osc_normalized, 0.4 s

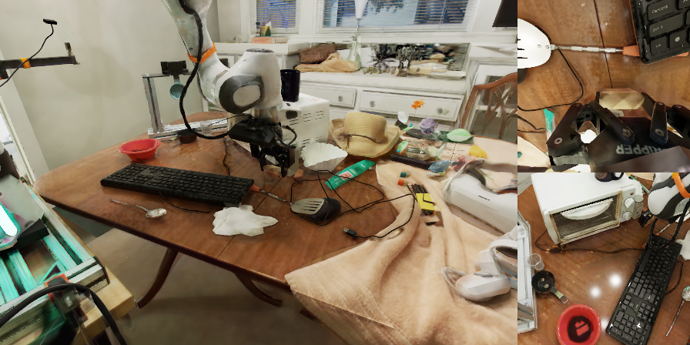R 596 -188 35, 14 -1 -99, -5 100 -1, 74. Camera 11 -654 417, 66 60 -46, 66 -75 -3

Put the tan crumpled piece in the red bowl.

[-0.188, 0.505, 0.281, 0.000, 0.005, 0.067, 0.25]
